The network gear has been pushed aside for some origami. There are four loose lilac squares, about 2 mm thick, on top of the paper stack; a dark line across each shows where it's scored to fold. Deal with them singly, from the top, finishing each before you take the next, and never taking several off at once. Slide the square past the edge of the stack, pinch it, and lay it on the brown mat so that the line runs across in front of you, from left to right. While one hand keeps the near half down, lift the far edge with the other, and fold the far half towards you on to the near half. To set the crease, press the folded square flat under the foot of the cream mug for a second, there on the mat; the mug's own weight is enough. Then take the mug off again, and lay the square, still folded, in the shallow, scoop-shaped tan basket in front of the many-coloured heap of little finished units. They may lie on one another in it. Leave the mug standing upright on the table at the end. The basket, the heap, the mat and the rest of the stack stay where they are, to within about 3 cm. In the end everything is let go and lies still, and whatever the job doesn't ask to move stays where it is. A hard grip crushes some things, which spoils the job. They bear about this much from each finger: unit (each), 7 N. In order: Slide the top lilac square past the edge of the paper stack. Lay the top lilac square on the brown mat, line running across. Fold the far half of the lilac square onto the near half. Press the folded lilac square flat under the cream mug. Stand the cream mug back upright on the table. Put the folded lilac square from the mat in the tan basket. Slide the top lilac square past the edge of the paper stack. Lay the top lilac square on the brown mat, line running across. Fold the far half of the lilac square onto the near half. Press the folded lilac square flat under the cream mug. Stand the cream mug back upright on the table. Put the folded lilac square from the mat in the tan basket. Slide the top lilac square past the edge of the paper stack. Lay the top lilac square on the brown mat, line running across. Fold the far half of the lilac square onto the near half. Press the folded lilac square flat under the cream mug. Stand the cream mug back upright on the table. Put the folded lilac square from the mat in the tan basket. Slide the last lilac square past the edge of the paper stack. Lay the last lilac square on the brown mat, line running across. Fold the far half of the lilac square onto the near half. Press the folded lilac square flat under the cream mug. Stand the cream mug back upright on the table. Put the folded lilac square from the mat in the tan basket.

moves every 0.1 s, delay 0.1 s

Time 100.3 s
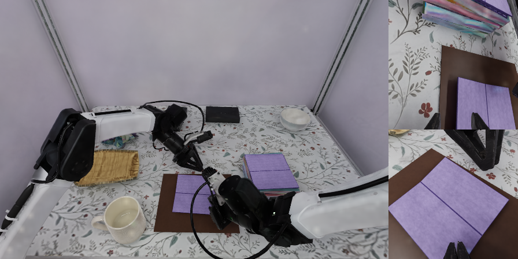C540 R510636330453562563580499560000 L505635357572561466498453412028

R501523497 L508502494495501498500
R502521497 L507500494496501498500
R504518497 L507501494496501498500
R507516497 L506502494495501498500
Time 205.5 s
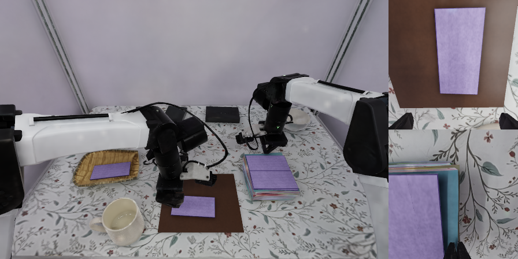C540 R561628369500600500502500600000 L488627329509600503494504400084

L508499495499498508500
L510498496499498507500
L508501494499499507500
L504500492499499508500
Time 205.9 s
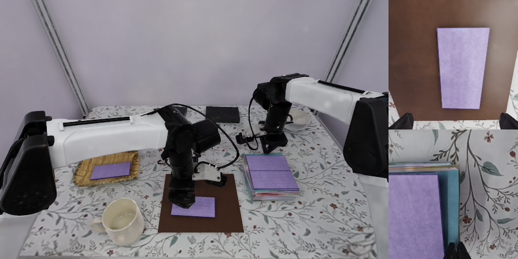C540 R561628369500600500502500600000 L494629330506600502494502400084

L502498493500499507500
L502496493500499506500
L501496493500499506500
L501496494500499506500
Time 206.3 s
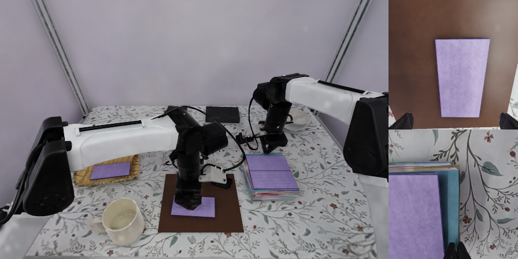C540 R561628369500600500502500600000 L497631329504600500494500400084

L501497494500499506500
L497497493500499506500
L495495493500499506500
L493494493501499505500
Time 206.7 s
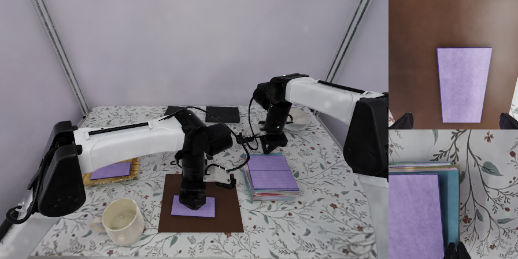C540 R561628369500600500502500600000 L499632330503600499494500400084

L494493494501499505500
L494493494501500504500
L494493494501500504500
L495494494501500504500
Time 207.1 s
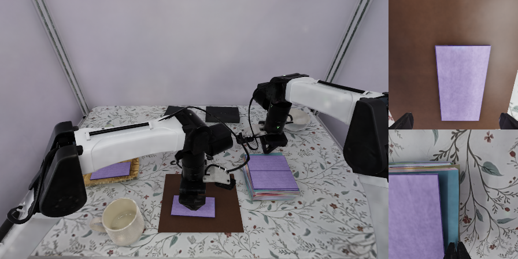C540 R561628369500600500502500600000 L499632329501600499494499400084

L496495496
L498496499
L498499501
hold
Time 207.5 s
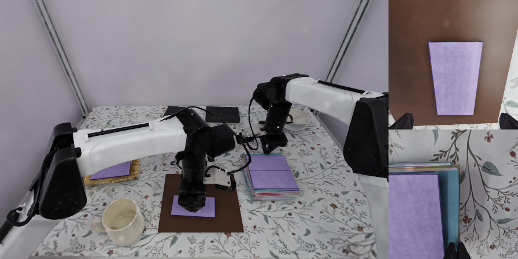C540 R561628369500600500502500600000 L498630327499600499494499400084

L500502501
L500502501
L500502501
L500502501
L501502500
L501502500
L501502500
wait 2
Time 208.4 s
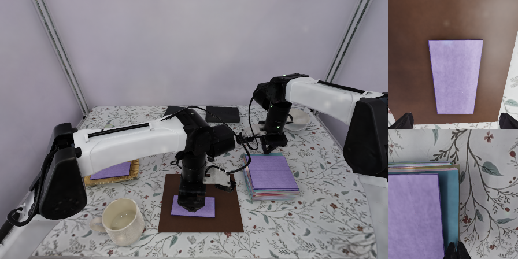C540 R561628369500600500502500600000 L498630328498600500494499400084

hold
R500501500500500500509 L500512501
L499520500
R500502500 L498524500500499500500
L501520501
L505514503502499496500
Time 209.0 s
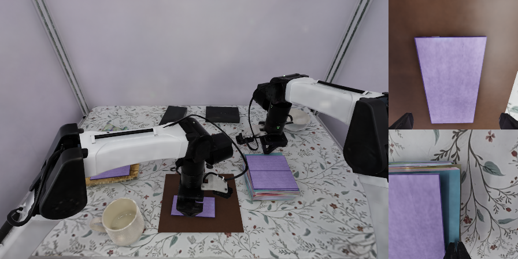C540 R561629368500600500502500600000 L496637327495600498495497400084

L504512502502499496500
L503509502501499497500
L504505502501499497500
L504500502502499497500
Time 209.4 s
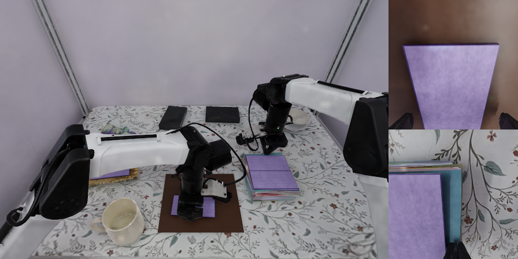C540 R561629368500600499502501600000 L496642327496600498495498400084

L502503501
L500505500
L501505501
L501503501
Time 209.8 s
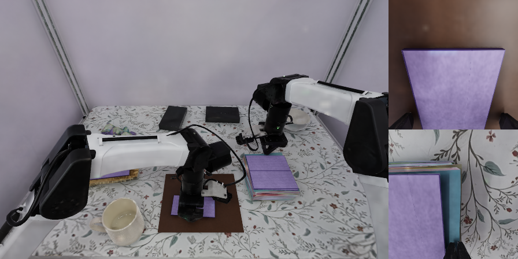C540 R561629368500600500502500600000 L497643327497600499495499400084

L500503500500500499495
L499502499500500499495
L499502499500500499495
L499502498499500500495
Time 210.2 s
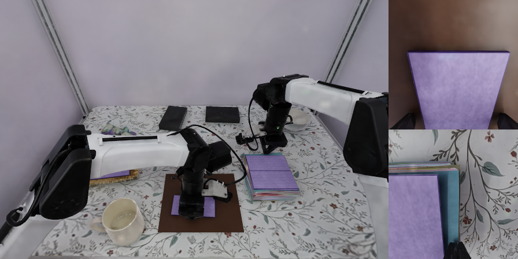C540 R561629369500600500502500600000 L497644328497600500495500400080

L499502498499500500495
L499502498499500500495
L499502498499500500495
L499502498499500500495
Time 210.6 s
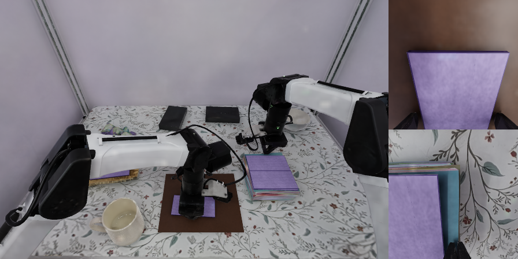C540 R561629369500600500502500600000 L497644328498600500495500400073

L499502498499500500495
L499502498499500500495
L499502499499500500495
L499502499499500501495
